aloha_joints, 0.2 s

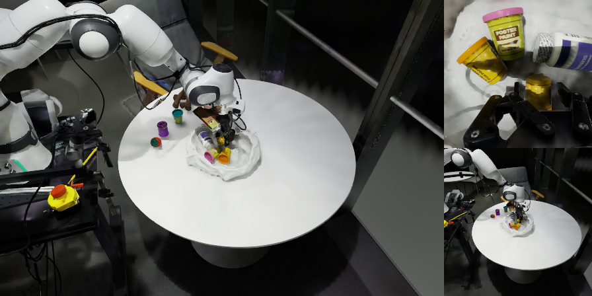R joints 7 61 -2 -82 1 145 -16, 693 70 27, 0 0 -100, -35 93 0, 58. Camera 452 -835 901, 18 69 -70, 97 -26 0
[0.121, 1.071, -0.030, -1.434, 0.023, 2.523, -0.277, 0.71]

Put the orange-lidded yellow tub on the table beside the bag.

[0.121, 1.071, -0.030, -1.434, 0.023, 2.523, -0.277, 0.21]
